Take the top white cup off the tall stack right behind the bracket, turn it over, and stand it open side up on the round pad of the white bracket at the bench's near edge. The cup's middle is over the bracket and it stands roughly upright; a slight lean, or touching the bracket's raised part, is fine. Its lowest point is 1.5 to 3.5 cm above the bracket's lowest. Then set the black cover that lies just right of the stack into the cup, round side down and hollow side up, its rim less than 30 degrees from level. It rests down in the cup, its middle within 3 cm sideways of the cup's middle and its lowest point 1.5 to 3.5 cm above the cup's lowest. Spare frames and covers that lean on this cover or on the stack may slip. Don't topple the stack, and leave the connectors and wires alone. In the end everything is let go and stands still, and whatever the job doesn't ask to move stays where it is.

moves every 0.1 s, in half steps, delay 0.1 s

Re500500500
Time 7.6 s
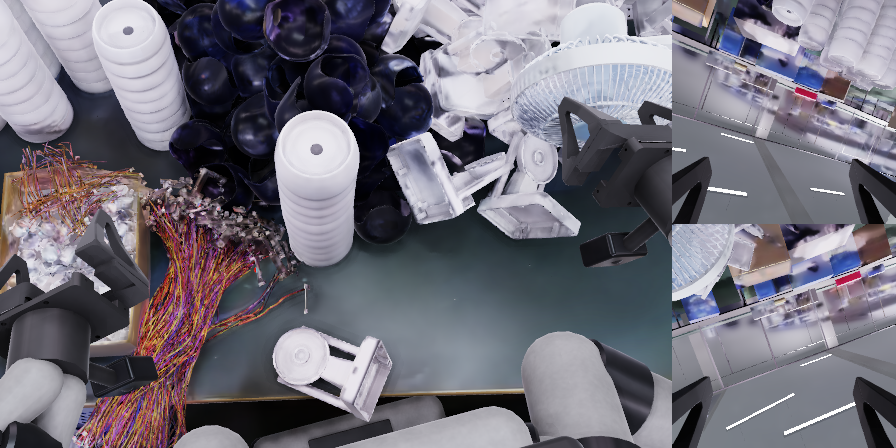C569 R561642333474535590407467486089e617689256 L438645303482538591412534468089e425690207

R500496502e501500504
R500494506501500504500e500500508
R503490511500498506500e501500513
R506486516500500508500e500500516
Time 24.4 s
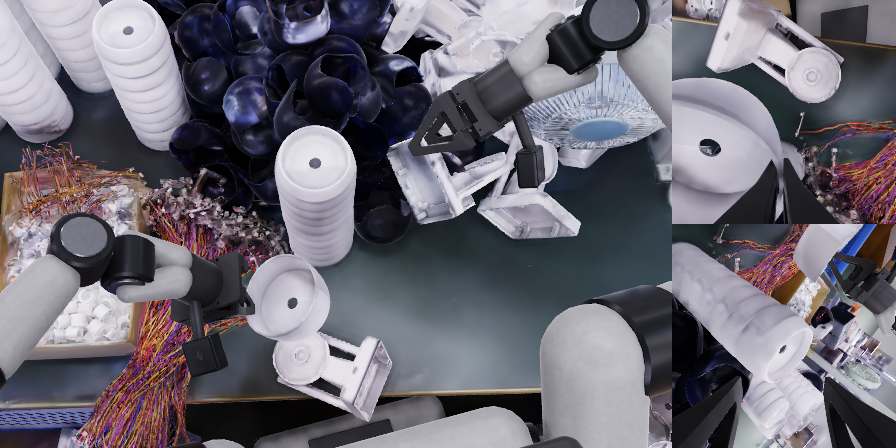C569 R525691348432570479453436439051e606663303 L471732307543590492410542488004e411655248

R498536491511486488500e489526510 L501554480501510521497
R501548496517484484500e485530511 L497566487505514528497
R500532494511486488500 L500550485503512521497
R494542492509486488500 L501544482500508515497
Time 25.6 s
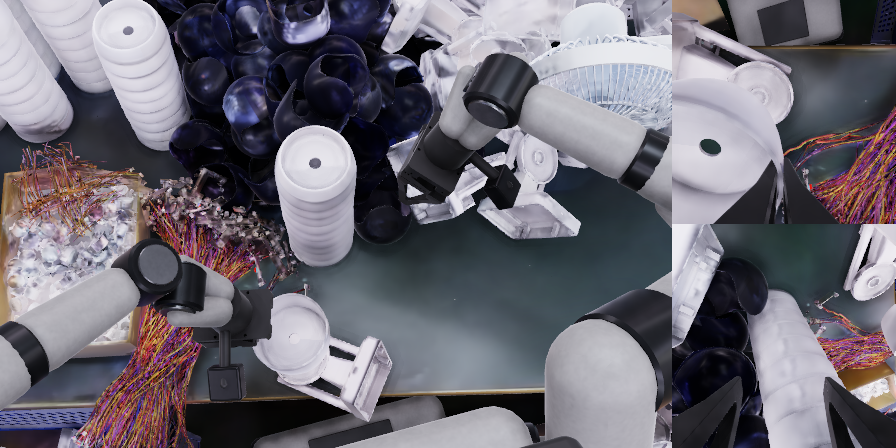C569 R524726345470595489460477411051e598659308 L471748302521597492402521499004e413653255

R488538522514482485500
R483536516512482486500 Le504486507
R481544501505484487500 Le504486509
R486544507505486487500
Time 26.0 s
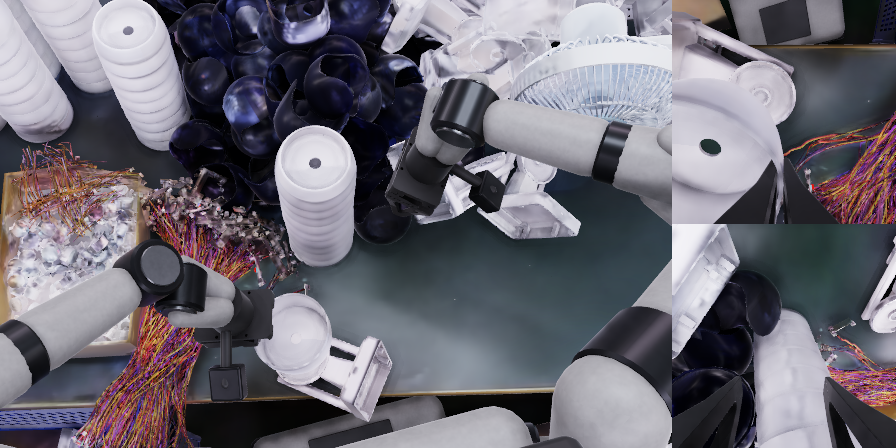C569 R523735349482598496467490406051e590652312 L471748302521597491402521499004e413652256

R487542503503488488500e456496518
R488534499502490490500e459490514
R488518505504494493500
R488514505505496495500
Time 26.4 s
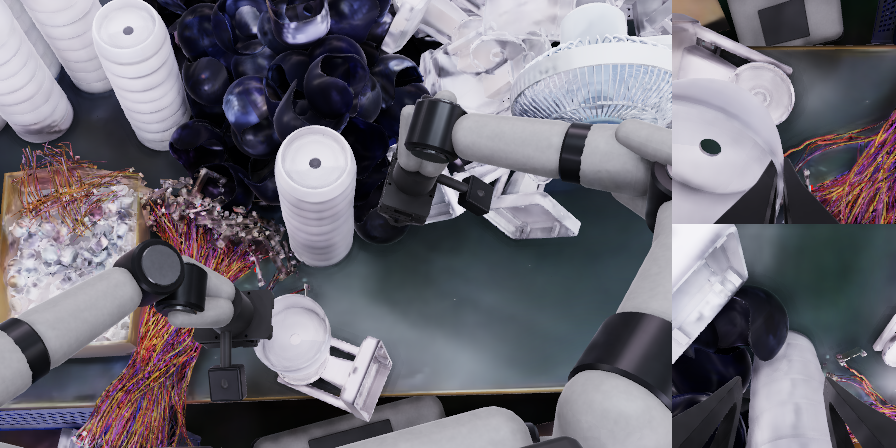C569 R521742350490599498474496404051e582652315 L471748302521597492402521500004e413652256

R493518502503496495500
R498518501501496496500e470480505
R500520498499496496500e466474504
R494508507503496497500
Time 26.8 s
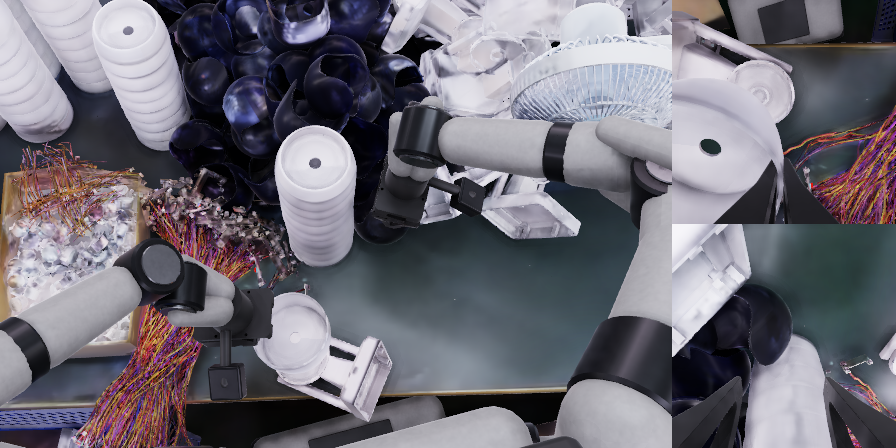C569 R522747348494600497476496403051e579651316 L471748303521597492402521500004e413651256

R484502513505496497500
R493512502 Le503490505
R498510500e481486501 Le503490505
R502506499e485484500
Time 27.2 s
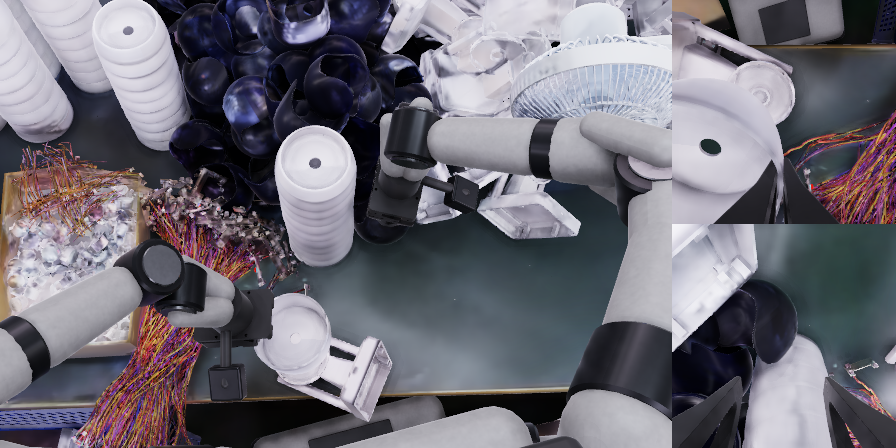C569 R520748350495600499477498403051e575650317 L471748302521597492402521499004e413651257

R499496504
R494494507
R495498503
hold
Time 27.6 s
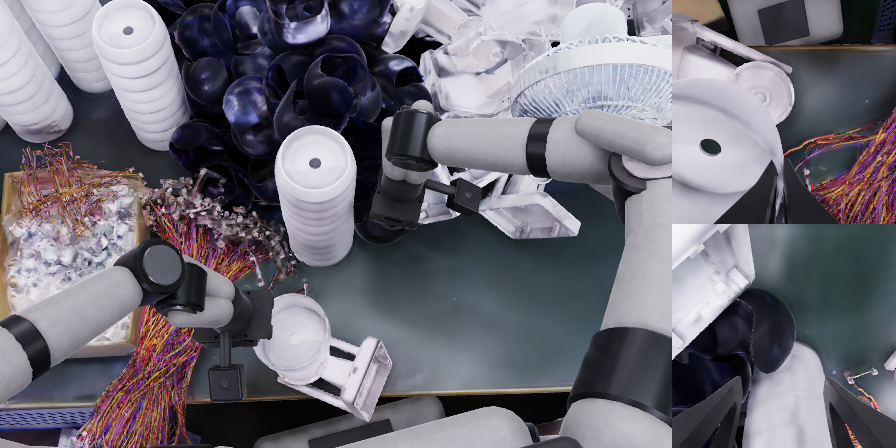C569 R521748350496600500477499403051e574648317 L471748302521597492402521499004e414650257

hold
hold
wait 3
R497516505500496500500 L500520498
R491532510500494500500 L500538498
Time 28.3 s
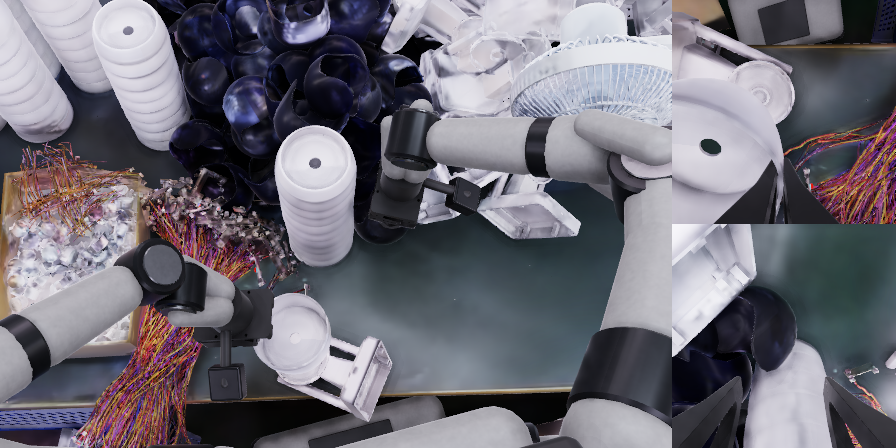C569 R520748352495600501478500402051e572649317 L471749303521598493402521500004e414652258

R487550509498492500500 L502562490
R484558506498490500500e450518510 L500572494
R492540500498492500500e453500507 L500550494
R493526496 L502544492e513502532
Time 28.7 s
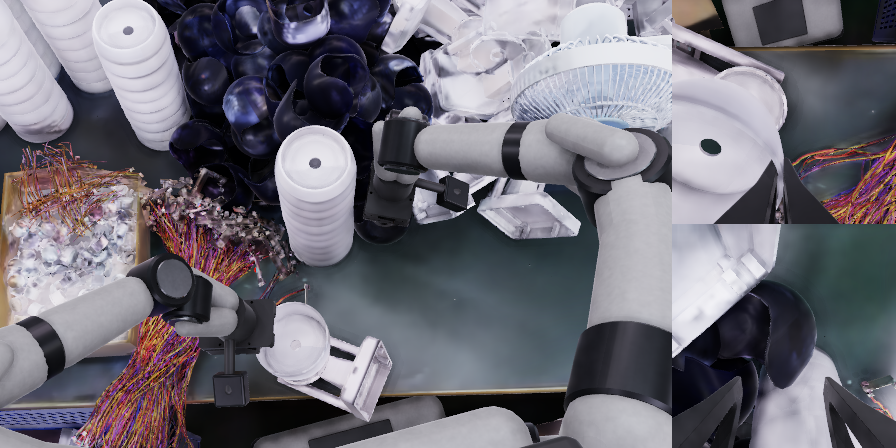C569 R519759353497600500483500401051e567653319 L471761301521597491402521500004e415656261

R490524506 L502552500502500499497e516500541
R500532500 L497548497
R502532492e473504501 L499534496
R501516494498500500460e471490499 L499522498e515492531
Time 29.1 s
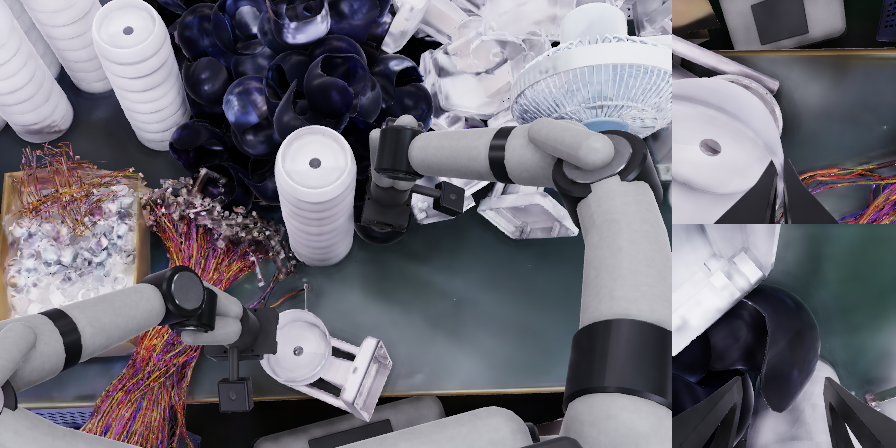C569 R518764353495600499483499401051e563655319 L471768301521597493402522501004e417657267

R498500500500500498460 L498518500e520484536
R498496501504500501463 L498508501
R506506491502500499482
R516510487502500499494 L498500501500500500523
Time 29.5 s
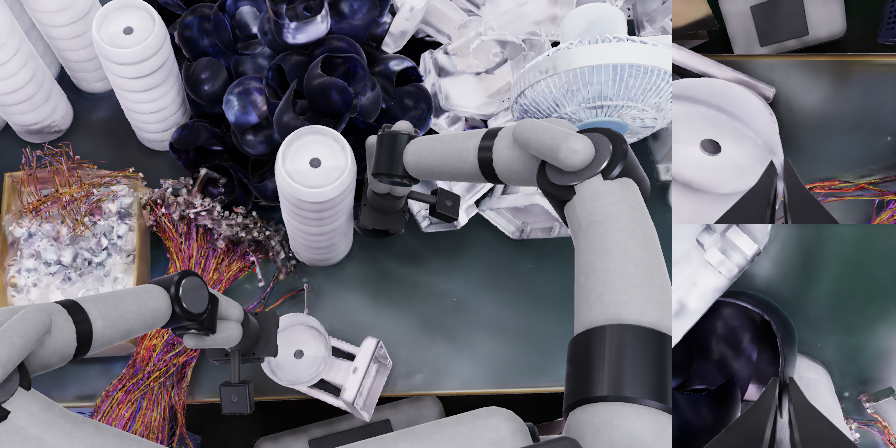C569 R516765352494600500484499401004e561654319 L471771301521597492402522500004e419656271

R521510481e505488497 L498500501500500500523e509486515
R533508477e510482494 L498500501500500500517e510486517
R531498483
R529492483 L500486498
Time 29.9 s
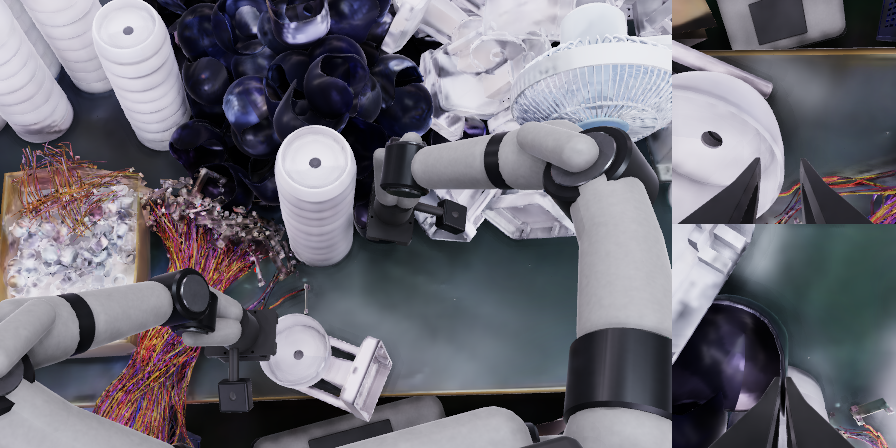C569 R520766347494600500484499401003e563651318 L471771302521597493402521501025e420653272

R529490483 L494472499
R523472481 L486454505
R519456480 L482444508
R514434479 L468440511500496500500
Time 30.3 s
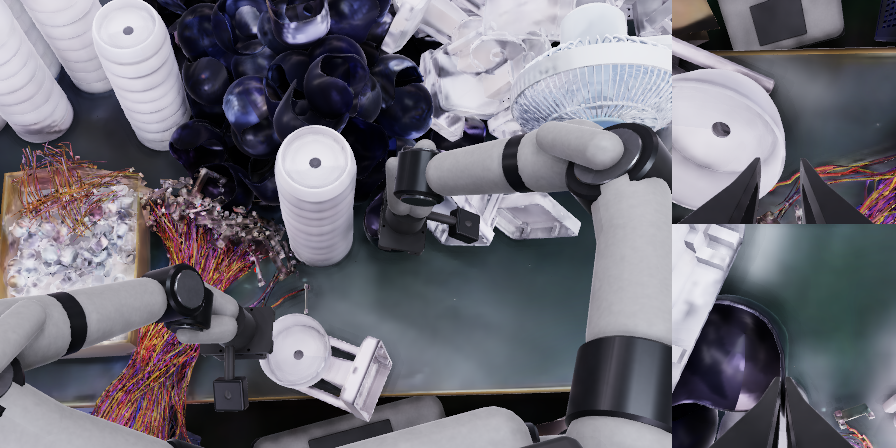C569 R523761343494600500484499401003e567645316 L469763302521597493402521501025e419649269

R515422475 L456442512
R513410472 L439442513500494500500
R512404470 L428442515502494500500
R508404467 L421442519502492500500e478484439
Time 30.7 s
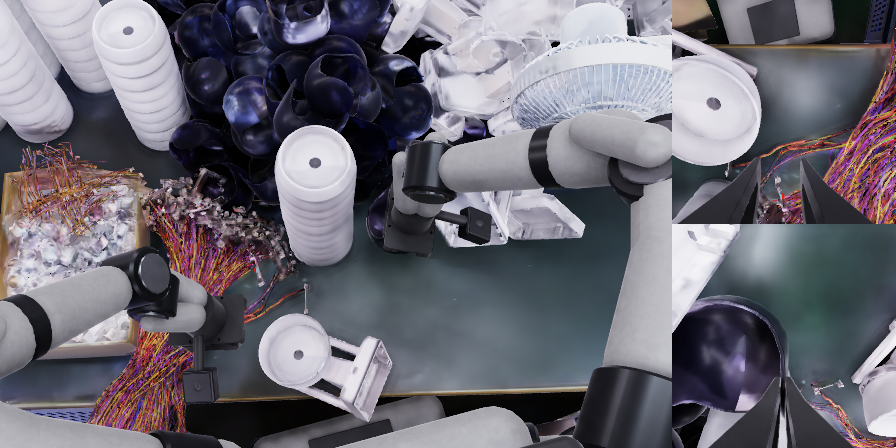C569 R523744337494600500484499401003e571633311 L458752302521597491402521498025e417642262

R507408465 L420442523504492499500e478494439
R507438473 L444462519504494499500
R506468485 L475478510
R505484487 L488486505
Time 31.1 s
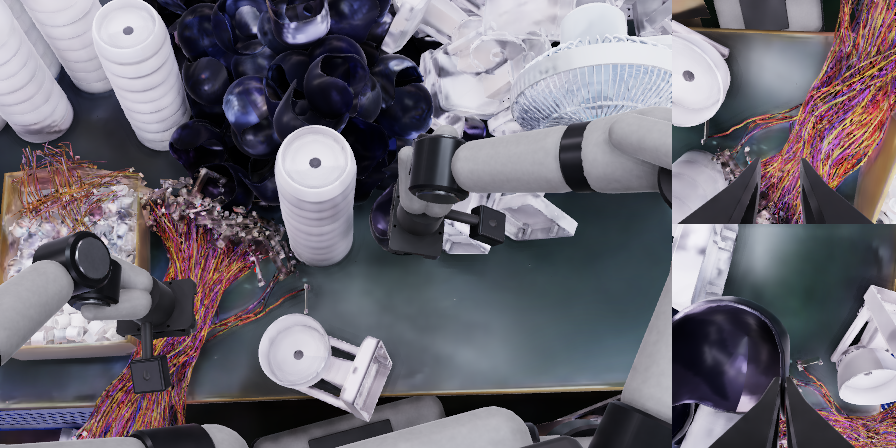C569 R524731333495600502484501401004e575623304 L446744305522597494402521494025e414640253

R504486483e517502496 L487490501500498500500
R503486486e517502496 L484490504e495506486
R505490489 L484490504e493508486
R505492487 L484492506
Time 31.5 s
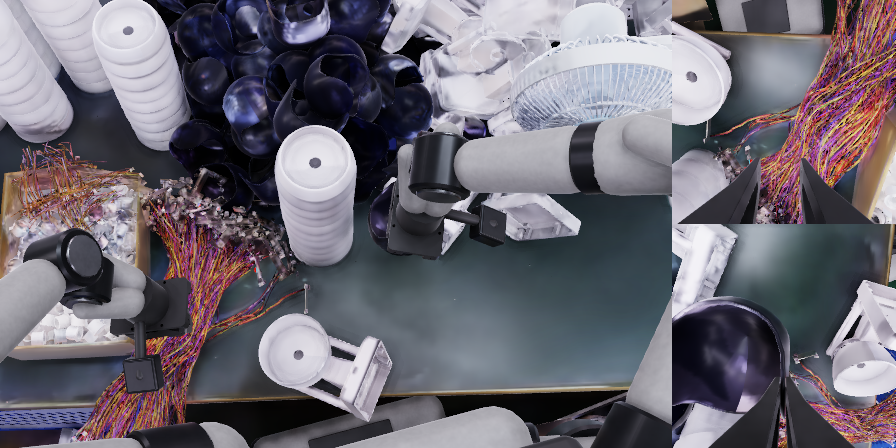C569 R523728330494600501484500401003e577622303 L444743305523597493403523494025e413641252

R504494491 L489496501
R505496495 L493496502
R507500496 L496496501
R507500496 L496498501
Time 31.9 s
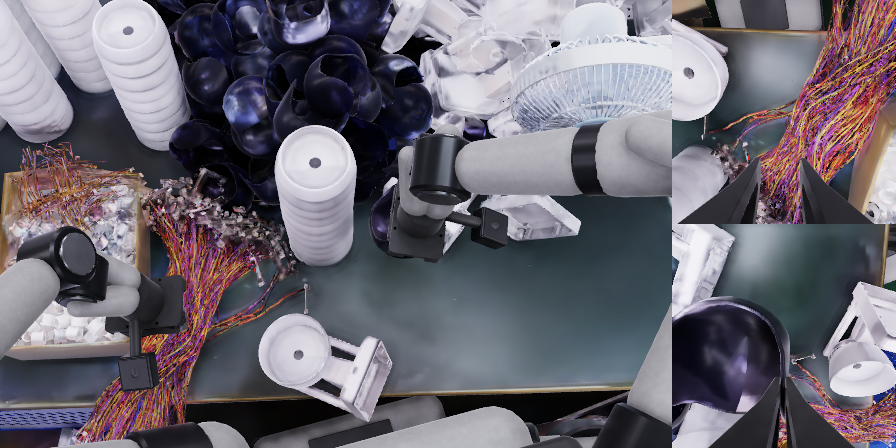C569 R523728330495600501484500401003e577622303 L444742306523597494403522494025e413641251

R505500495
R505500495
R503500497
hold
hold
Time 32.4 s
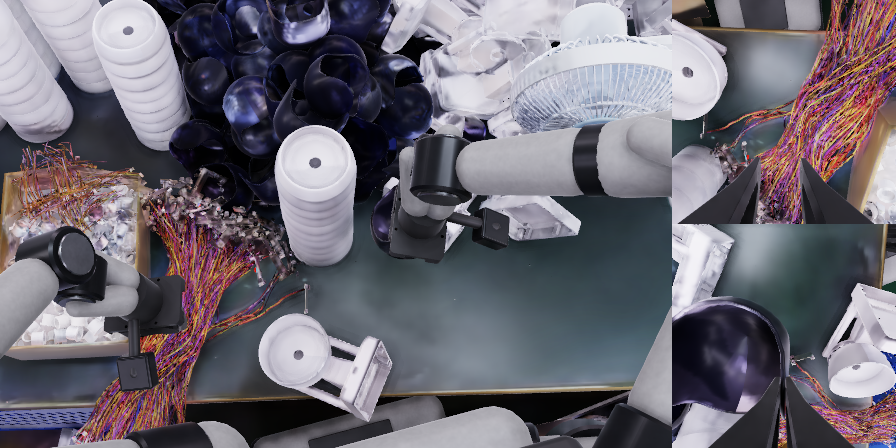C569 R524728329495600500484500401003e576622303 L443742306522597494403522494025e413641251

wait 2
R485500476500496498497
R470500453501494496497
R459500440499490496497
R455500441499488496497
R455498441500488498497
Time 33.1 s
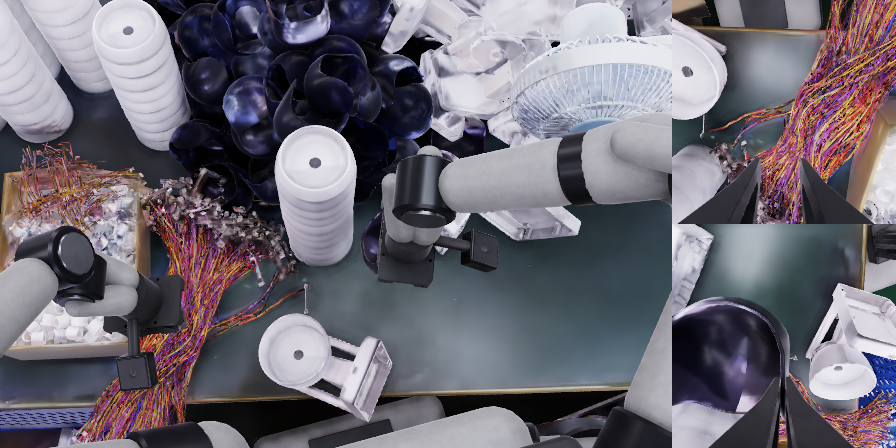C569 R518728319498600500488500401003e574621303 L443742306522597494403522494025e413641251

R472500462500492498497e485506511
R469502467500492498497e478508515
R457506458499492498497
R448506446499490496497
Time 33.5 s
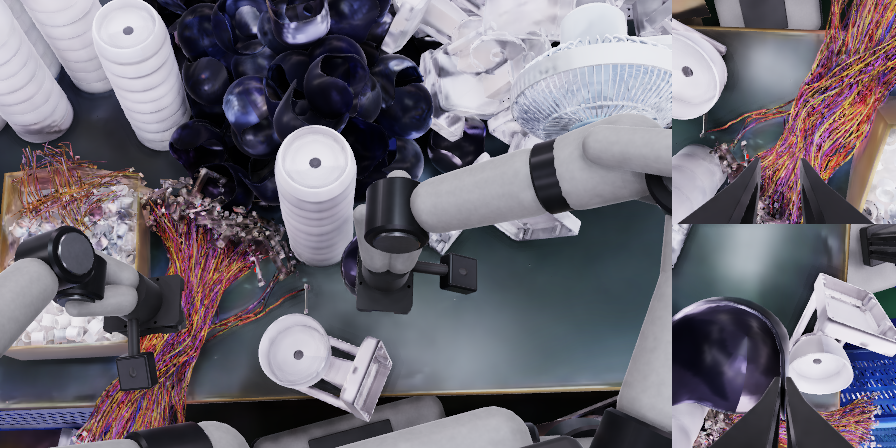C569 R511728311500600501493501400003e568621305 L443742306522597494403522494025e413641251

R464504464500492498497
R463506468499490498497
R450508469501492496497
R433510456500488498497
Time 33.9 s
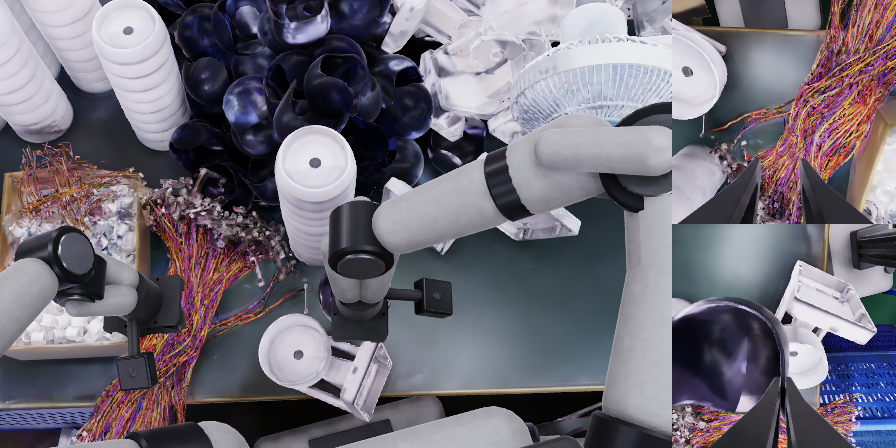C569 R503729302503600500499500400003e559622307 L443742306522597494403522494025e413641251

R459508475500492498497
R459508481500494498497
R452510484500496498497
R444510476498492500497
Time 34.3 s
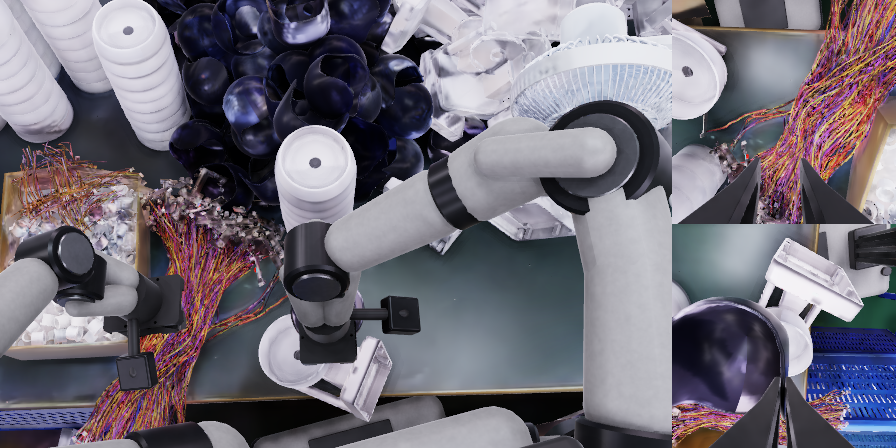C569 R494730297505600501504501400003e548623308 L443742306522597494403522494025e413641251

R458510477499492498497
R470506486
R474504489
R477504492500498500497
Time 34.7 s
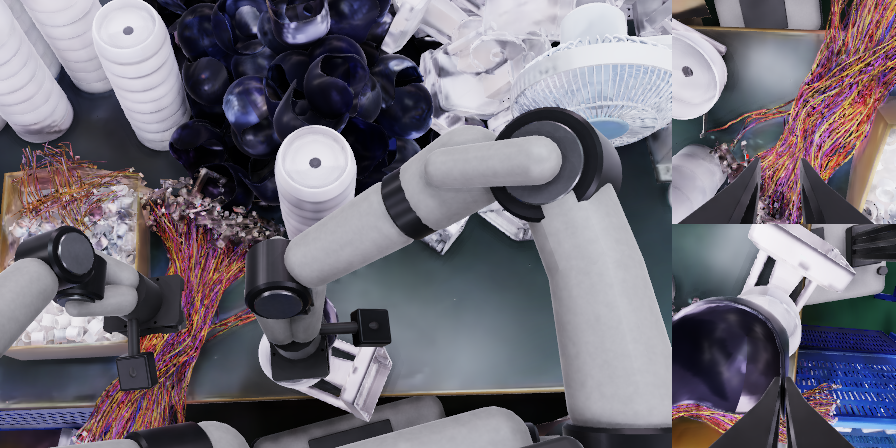C569 R487732294506600501508501400003e540625308 L443742306522597494403522494025e413641251

R479504493
R481504493500496500497
R481504495e484514504
R481504493
